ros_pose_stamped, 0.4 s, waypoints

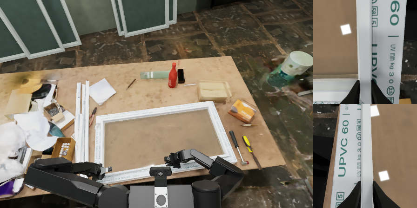R 266 -62 76, -9 65 -75, 99 13 0, 15. L 208 378 74, 3 -24 -97, -99 -12 0, 14. Camera -97 19 1361, 57 -1 -82, -3 -100 0
right_pose: {position: {x: 0.2660, y: -0.0622, z: 0.0757}, orientation: {x: -0.618, y: -0.703, z: -0.232, w: 0.264}}
right_gripper: {position: 0.0146}
left_pose: {position: {x: 0.2078, y: 0.3778, z: 0.0736}, orientation: {x: 0.744, y: -0.657, z: 0.091, w: 0.081}}
left_gripper: {position: 0.0144}

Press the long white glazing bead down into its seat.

right_pose: {position: {x: 0.2663, y: -0.0623, z: 0.0832}, orientation: {x: -0.618, y: -0.703, z: -0.232, w: 0.265}}
right_gripper: {position: 0.0281}
left_pose: {position: {x: 0.2093, y: 0.3777, z: 0.0829}, orientation: {x: 0.744, y: -0.658, z: 0.090, w: 0.081}}
left_gripper: {position: 0.0278}
